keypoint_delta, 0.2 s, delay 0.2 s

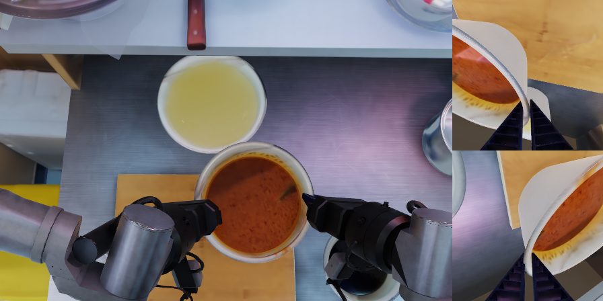R 154 824 132, -40 84 36, -91 -42 -2, 11. L -52 822 119, 23 91 33, -96 26 -5, 12. Camera 973, 0 97 26, 100 0 0

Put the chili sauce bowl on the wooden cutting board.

R420501477490494502510504504 L421502493515497499492503496
